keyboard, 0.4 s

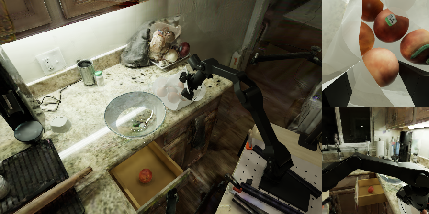R 133 785 851, -43 89 12, 38 6 92, 65. Camera 825, 0 72 69, 100 0 0

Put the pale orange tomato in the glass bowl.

> d8 r25 s3 e1 x2
